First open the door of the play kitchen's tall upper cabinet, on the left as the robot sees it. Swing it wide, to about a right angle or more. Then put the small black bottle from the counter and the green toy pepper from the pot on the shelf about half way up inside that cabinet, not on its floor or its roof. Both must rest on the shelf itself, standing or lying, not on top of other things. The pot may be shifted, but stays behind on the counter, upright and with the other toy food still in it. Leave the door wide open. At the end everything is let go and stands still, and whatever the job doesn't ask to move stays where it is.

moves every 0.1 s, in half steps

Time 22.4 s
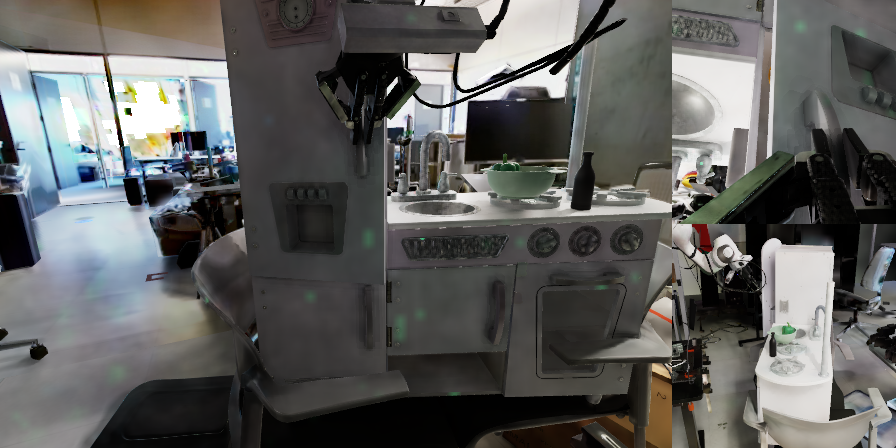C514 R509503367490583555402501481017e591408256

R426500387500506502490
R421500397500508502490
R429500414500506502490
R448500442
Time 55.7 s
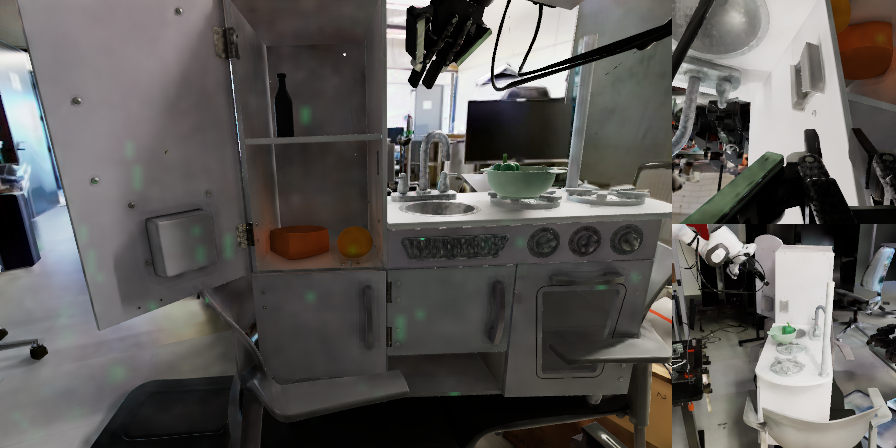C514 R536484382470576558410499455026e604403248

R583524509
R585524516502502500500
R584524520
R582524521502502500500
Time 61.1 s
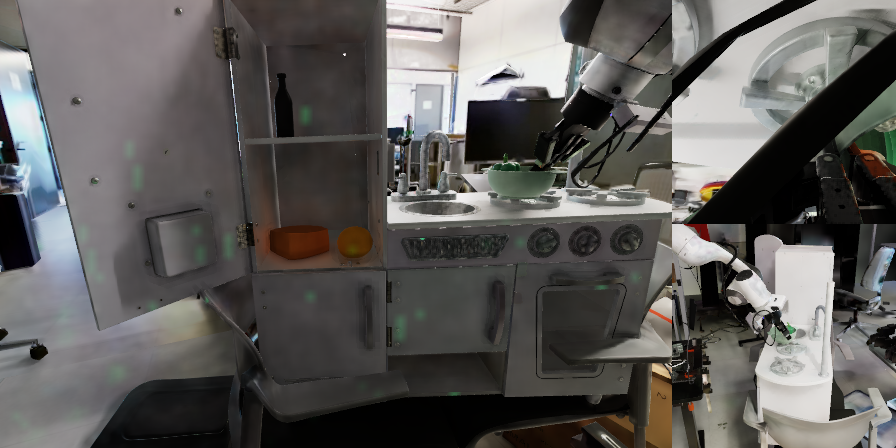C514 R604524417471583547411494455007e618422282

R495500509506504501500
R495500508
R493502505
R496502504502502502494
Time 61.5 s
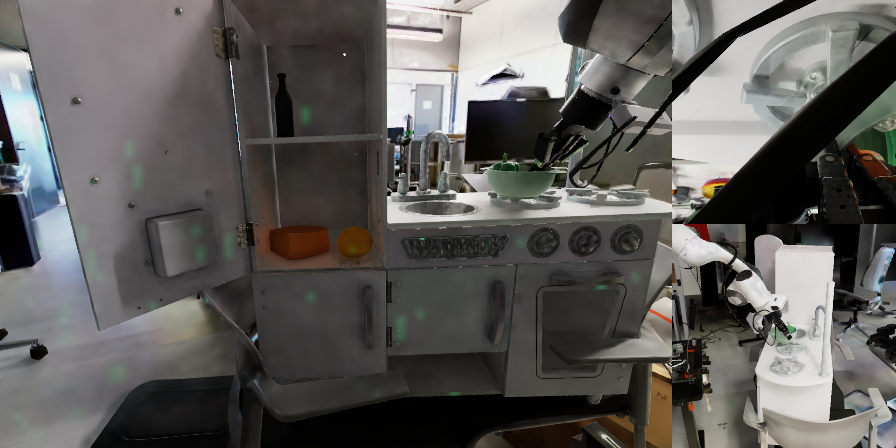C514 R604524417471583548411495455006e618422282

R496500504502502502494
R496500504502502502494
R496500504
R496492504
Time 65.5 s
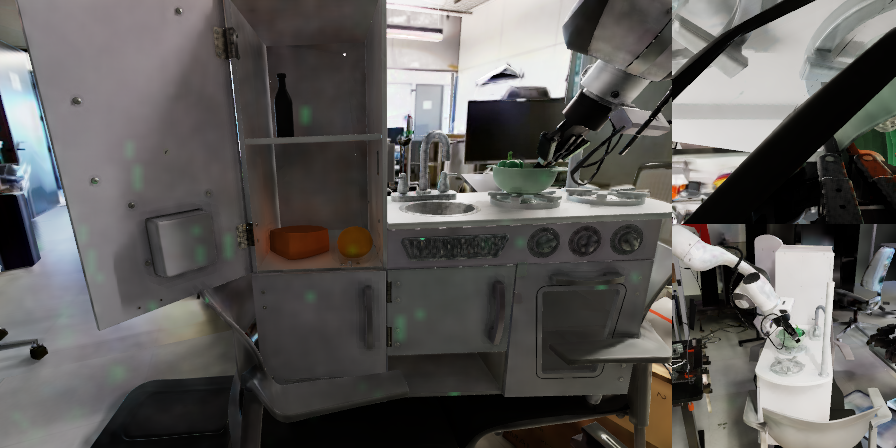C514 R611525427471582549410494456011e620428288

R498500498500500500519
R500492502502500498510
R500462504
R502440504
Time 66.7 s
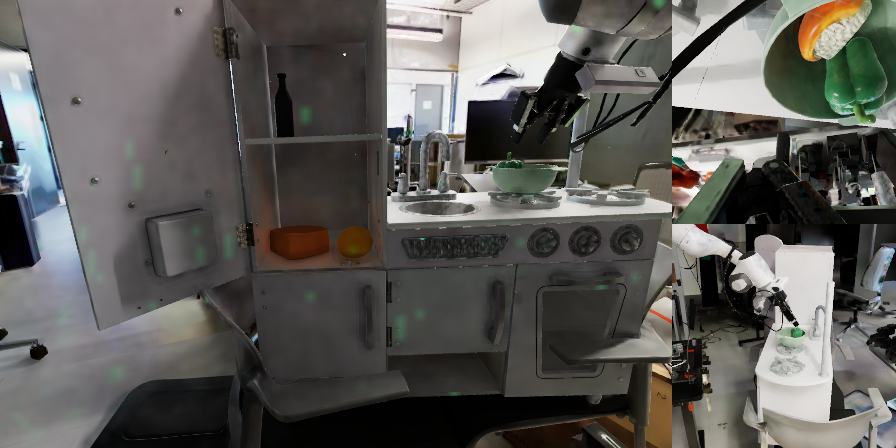C514 R601507423486582555403499477060e609419279

R476478459514524500500
R480478464518518500500
R486480466520514502500
R491482469518512502500
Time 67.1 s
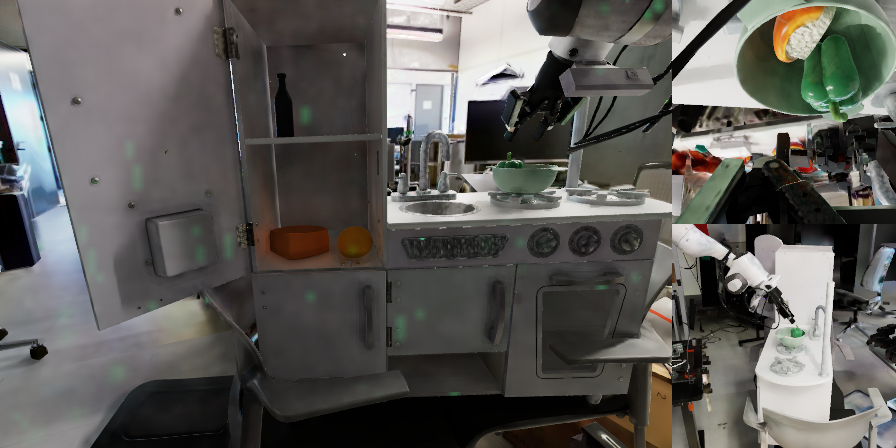C514 R597506420492578562401500487060e604416275

R493482471516510502500
R493480473522506502500
R489480475528504503500
R489482473532502506500
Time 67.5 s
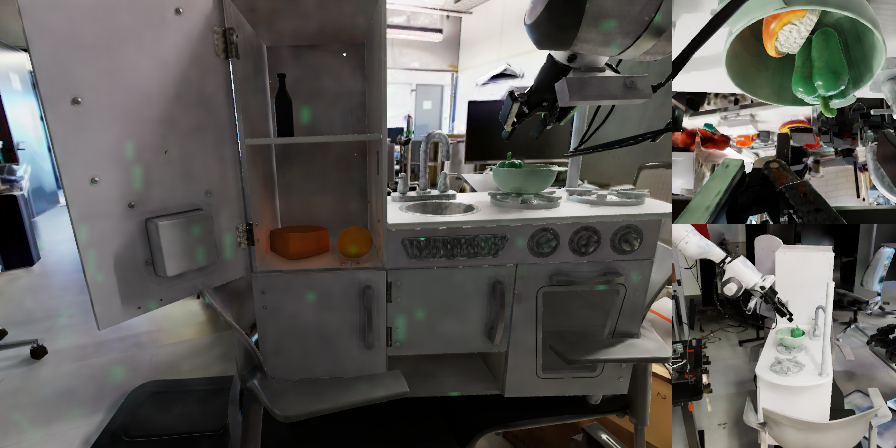C514 R595505419493570571400501490060e604416274

R495486475522500504500
R504486478512500501500
R512482485506500499500
R507478489
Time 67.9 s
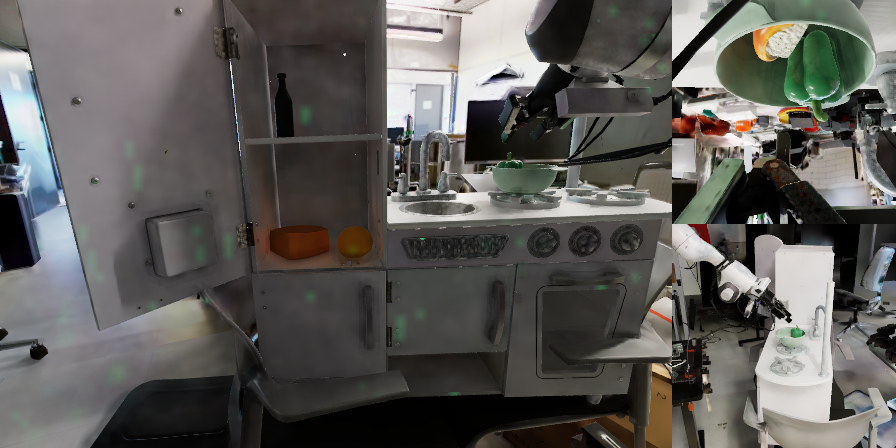C514 R594506418493566575400500491060e606416275

R505478489
R505480489
R503484488
R503490490
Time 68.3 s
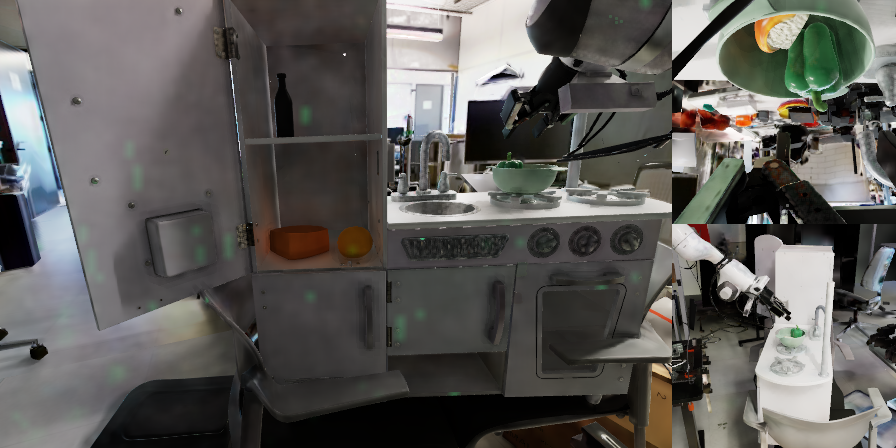C514 R594504417493565576400500491060e607415273

R503496492
hold
hold
R500504502
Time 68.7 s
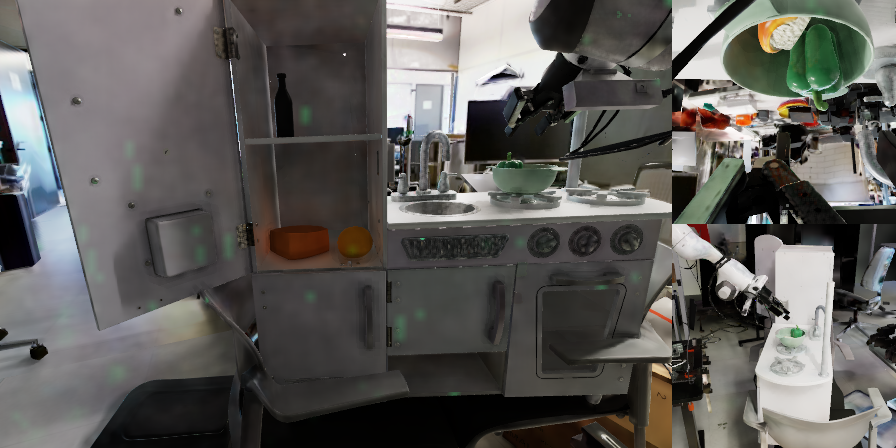C514 R595503416493565576400500490060e607414273

R500502504
R500502504
R500502504
R500502504
R500502504
R500502504
R500502504
R500520522
R498538538
R496554556
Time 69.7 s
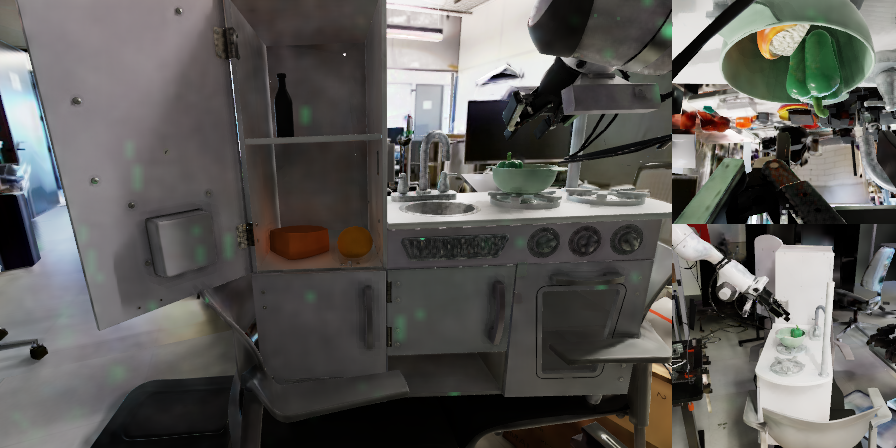C514 R595506416493565575400500490060e607415274

R496564572
R494558570
R495548566
R494528550
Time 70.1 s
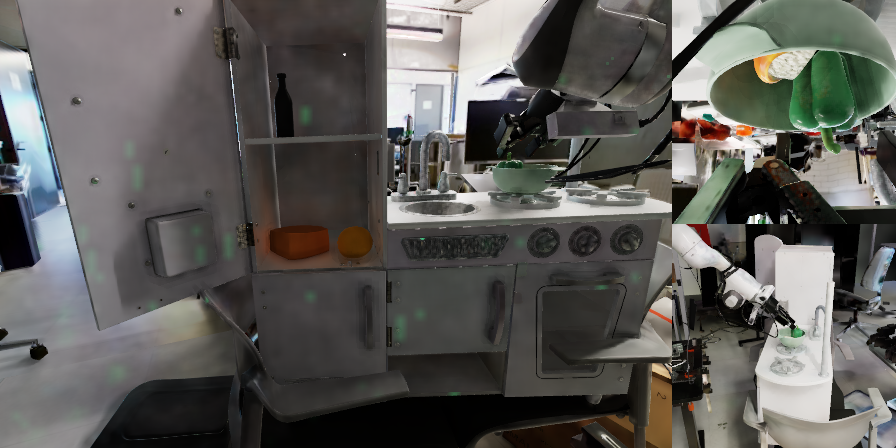C514 R594514423493566575400500491060e607421282

R496512538
R497502526504498498460
R496498520504496498460
R496498516502496498460
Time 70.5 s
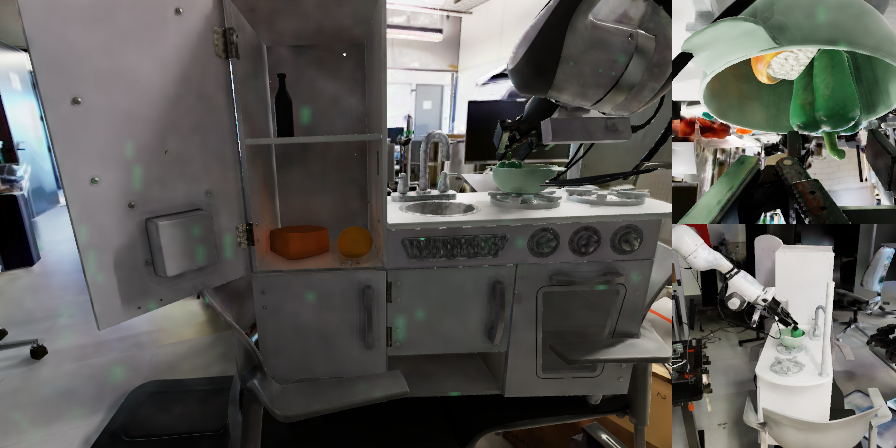C514 R594515425493565576400500491042e607424284

R496500516502496498460
R498502514502498498463
R497504510500500500473
R497504506500500500483
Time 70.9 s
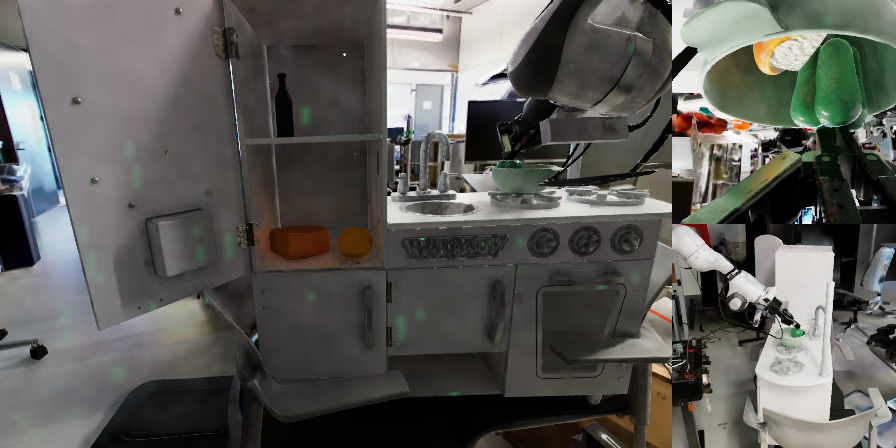C514 R594515427493564576400501490009e607424285

R498504500500500502490
R498506498498500502491
R498506496498500502492
R498506496498502502492
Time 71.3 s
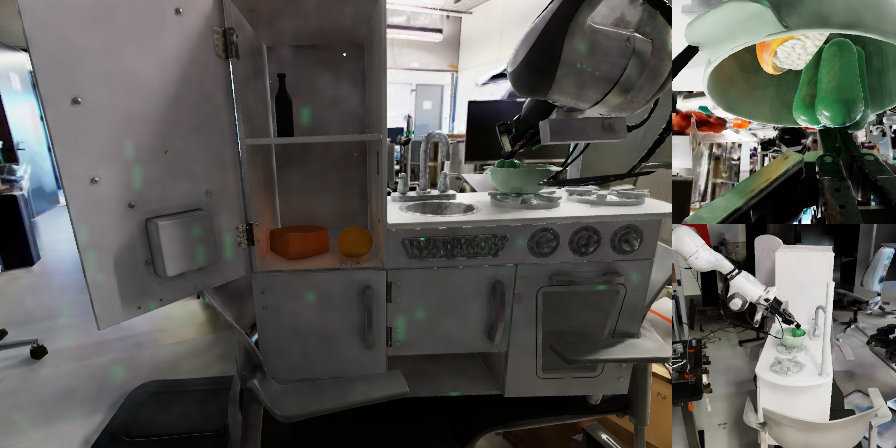C514 R594514427493564576401501490008e608425285

R498506496
R498506496
R498506496
R498506496
R498494496
R498484496
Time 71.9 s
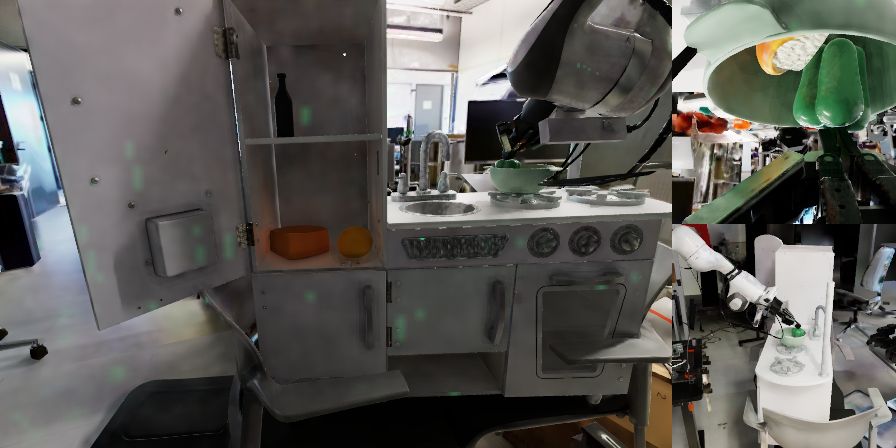C514 R594514427493564577400500491008e607425285

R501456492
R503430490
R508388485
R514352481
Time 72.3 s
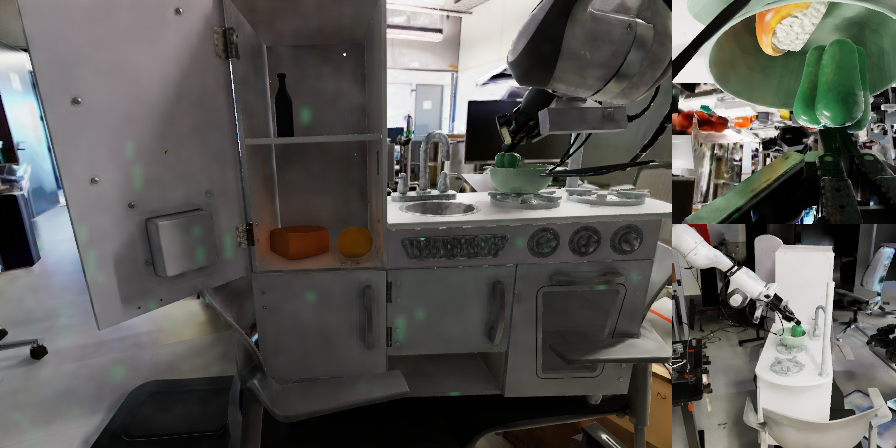C514 R594509427493565576400500491007e606422282

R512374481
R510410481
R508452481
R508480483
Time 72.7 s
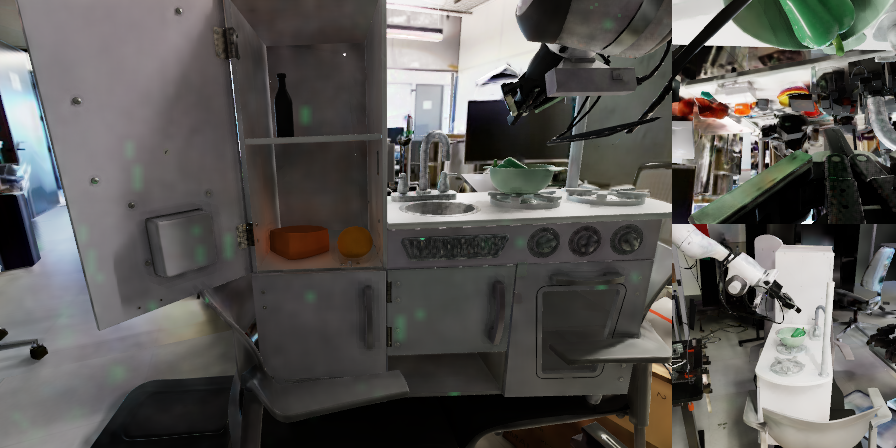C514 R595497427493564576400500490000e605417277

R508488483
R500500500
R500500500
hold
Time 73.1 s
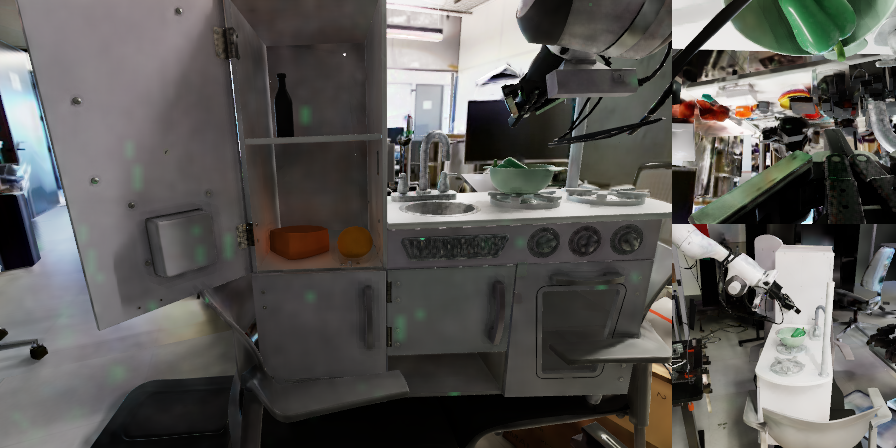C514 R595498427493565576400500490000e605417277

hold
hold
R500496502
R500496502
R502504500491492495540
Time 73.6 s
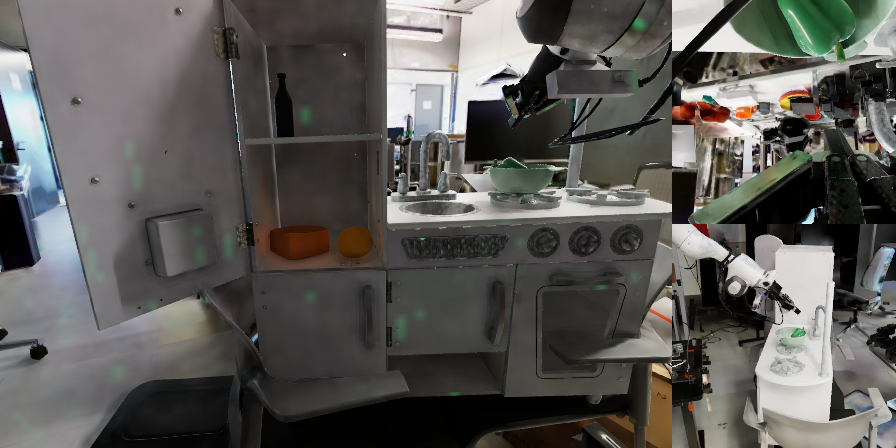C514 R595498426493565575400500491001e605417277

R502514498479484492540
R504518498469476487540
R508516501464470484540
R512514503462468482534
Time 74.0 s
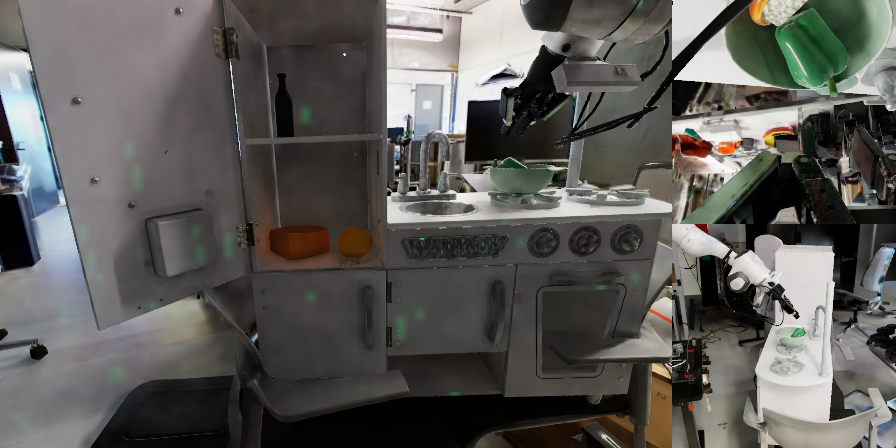C514 R594503424488577562402500481036e606418277

R514518504462466482525
R517522508462466480515
R517530514462466480506
R516526522474474483500
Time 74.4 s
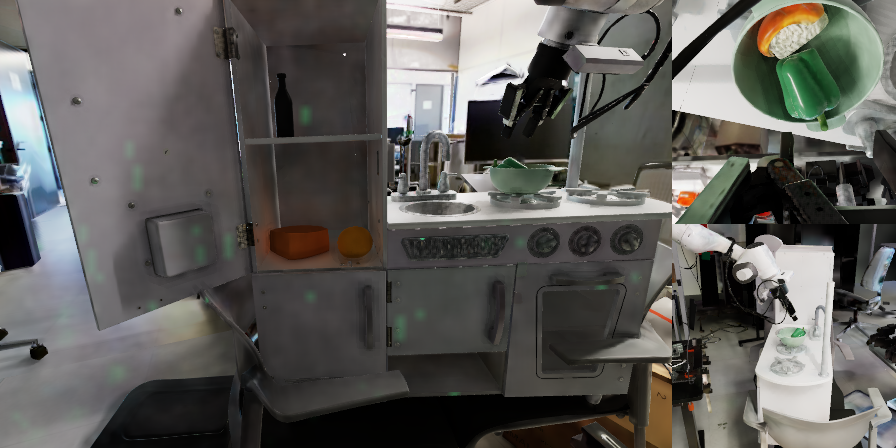C514 R595505421486590542406501465056e607419279

R515526526477476485500
R515526524477478485500
R518524522475478485500
R518522522477478485500
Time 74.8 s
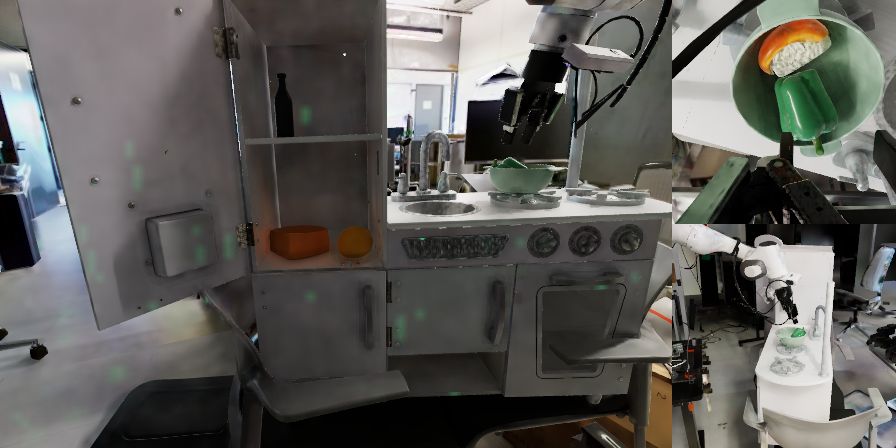C514 R595509420486595528410500456056e607425285

R519522524477478485500
R519522524477478485500
R519518526483482488500
R519514528491488491500
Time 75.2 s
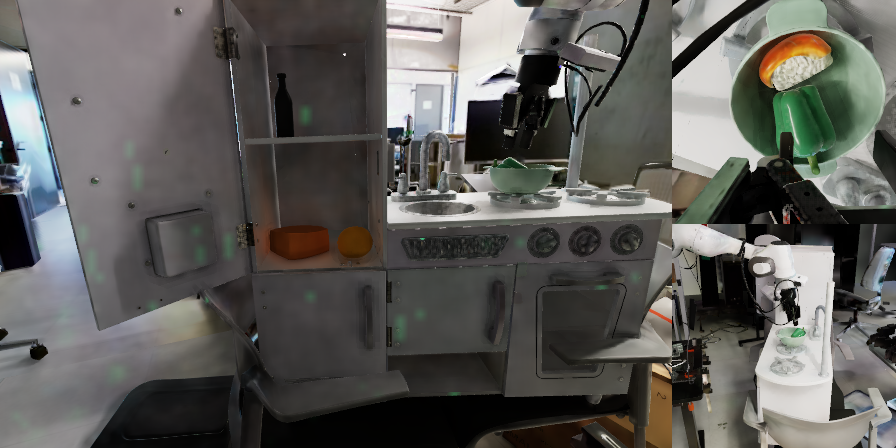C514 R595511420488598515414498449056e607431290

R519508526497492494500
R520506522501494494500
R518502518503496494500
R518500516502496496500
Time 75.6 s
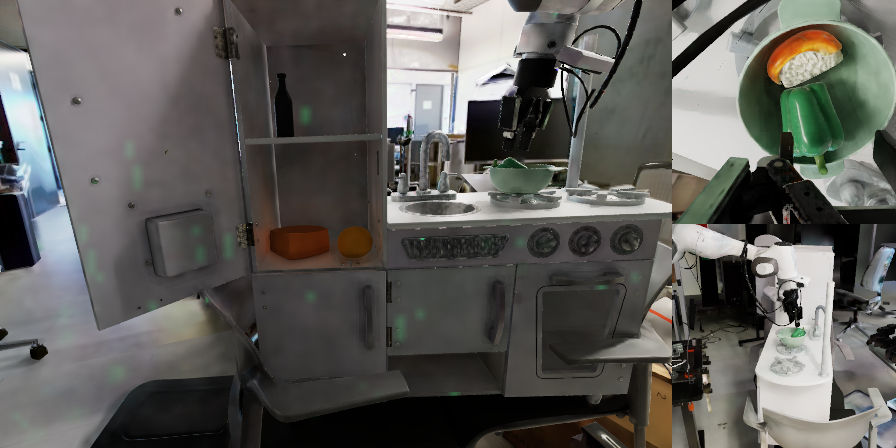C514 R596512422490598514415499447056e607434293

R513500511
R507502509
R504502504
hold
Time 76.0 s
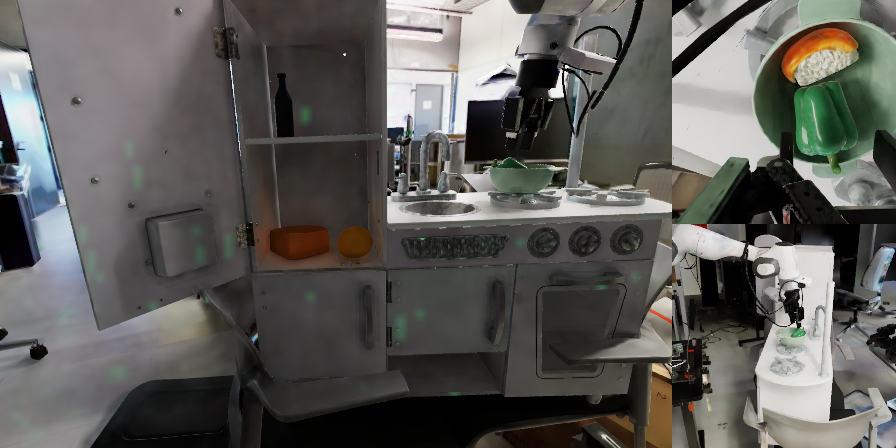C514 R598512423490598515416500446056e608436294

hold
R496498498
hold
hold
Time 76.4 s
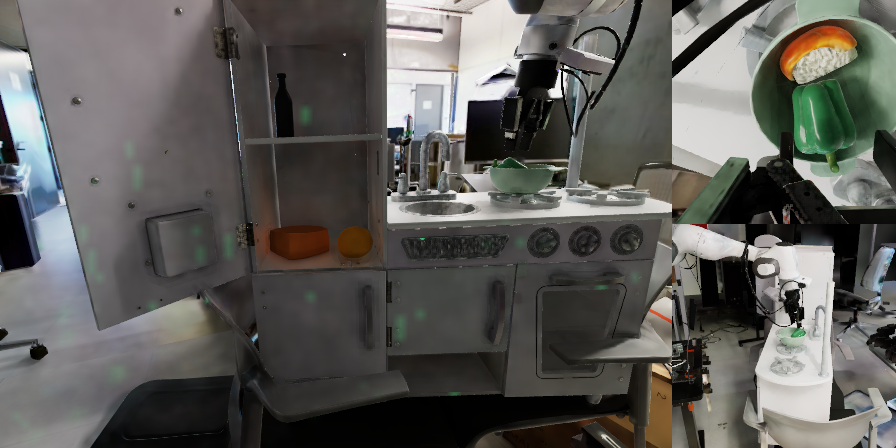C514 R597512424490598515416500446056e608436294

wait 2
R500520498
R500542500498500498500
R498568502
R498586504
R497580508
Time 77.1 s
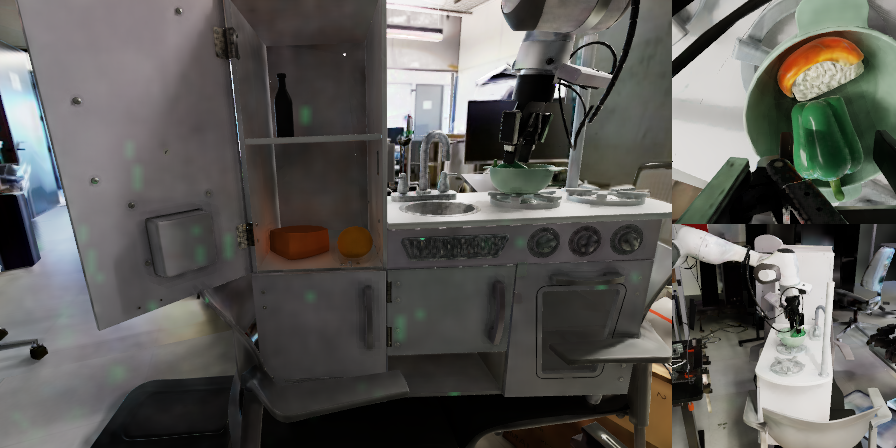C514 R597520423491599513416499446056e607439295

R497566508
R497538506
R498518504
R498506504504500500460
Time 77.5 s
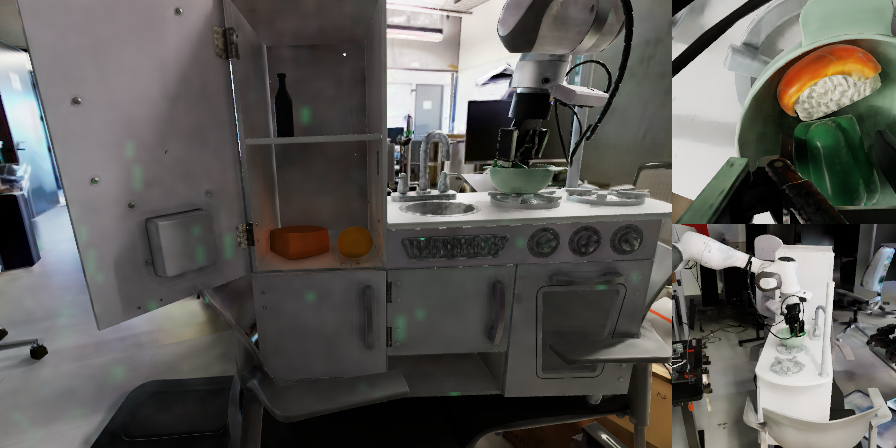C514 R597526424491599512416499446055e607441297

R500502502504500500460
R500502502504500500460
R500502502504500500460
R498502500504500500460
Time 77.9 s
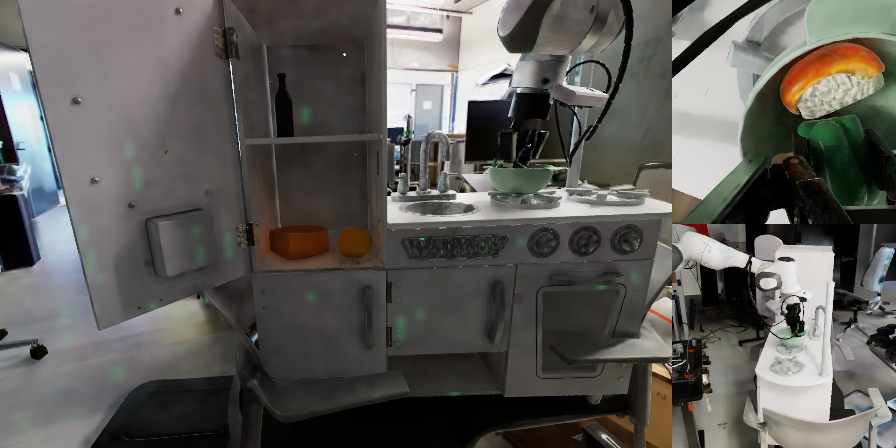C514 R597526425491599514416500446041e607441297

R498502498502500500460
R499502494500500500460
R499502492
R499502492
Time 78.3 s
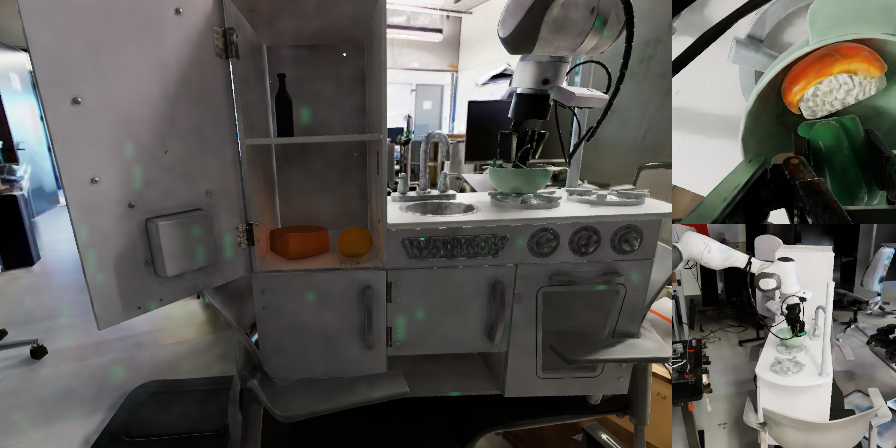C514 R597526425491598515416500446041e607441297

R499502492
R499502494
R498490496
R498478498
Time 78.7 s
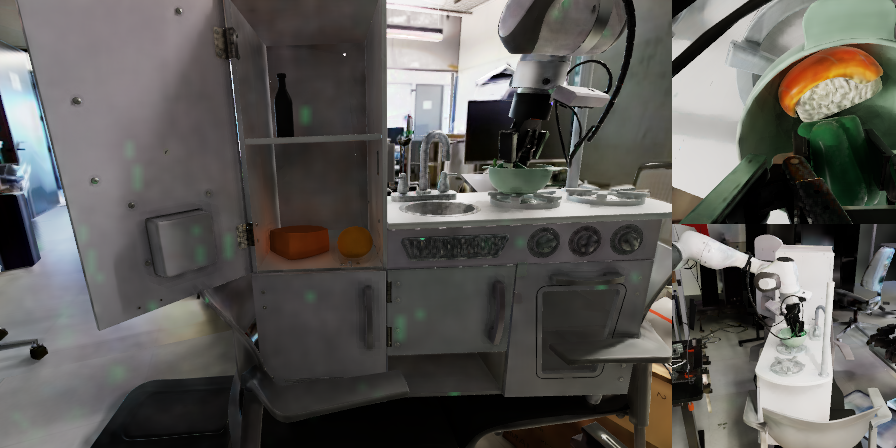C514 R597526424491599514416500446041e607440296

R498446498
R500414498
R502374498
R502348502
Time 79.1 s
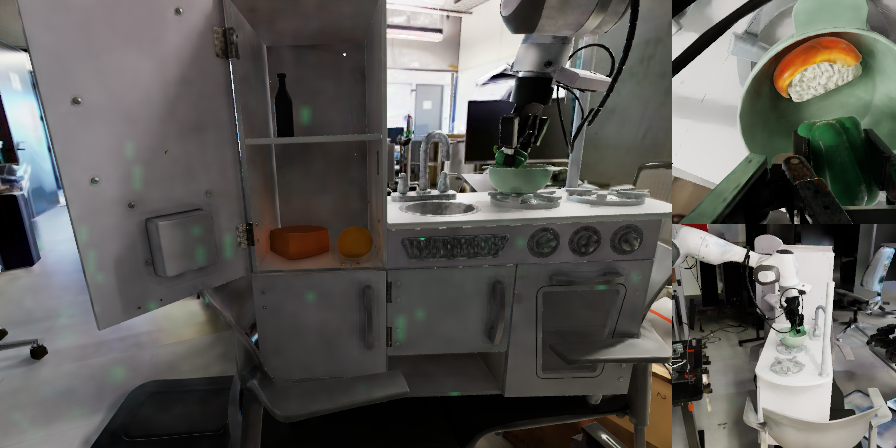C514 R596516423490598514416500445041e607437294

R504380504
R507424507
R509468509
R511492509498504496490
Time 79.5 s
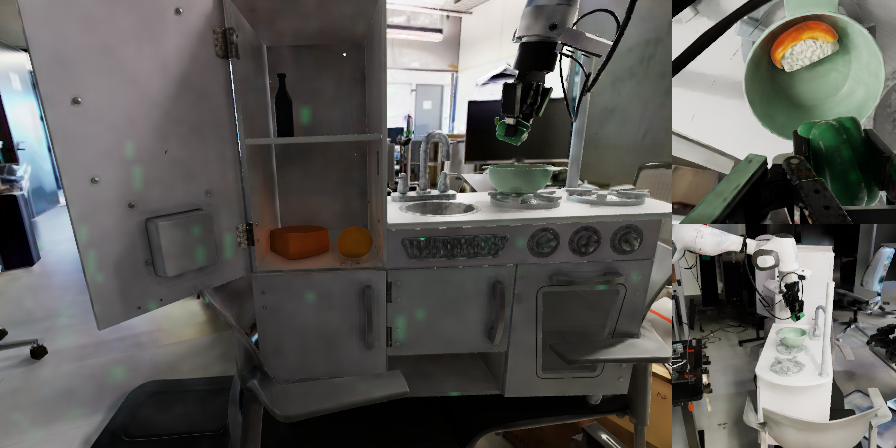C514 R595505422489598514417499444041e608434293

R511498511498504496490
R508494515
R504488519
R502482518
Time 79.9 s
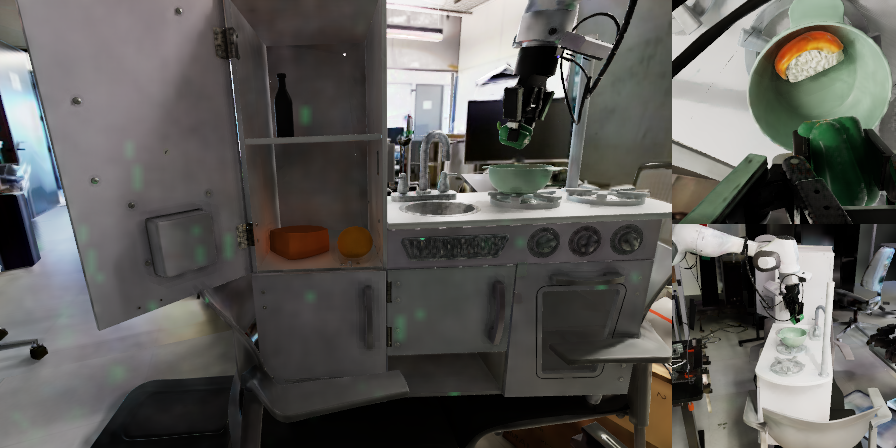C514 R597506423491599513416500446041e608436294

R500480514
R499484510
R500492504
hold
